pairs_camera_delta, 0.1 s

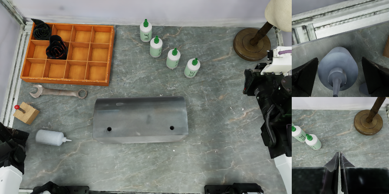R 311 -78 655, 1 -79 62, 100 0 -1, 0. L -486 187 795, -67 4 74, 26 -92 29, 81. Camera 866, 0 -29 -96

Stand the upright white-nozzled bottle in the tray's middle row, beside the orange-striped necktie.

R: position x=+0 y=+0 z=+0 | L: position x=-1 y=+0 z=+1 rotation rx=+0.2 ry=-0.2 rz=+0.3 grip=+1
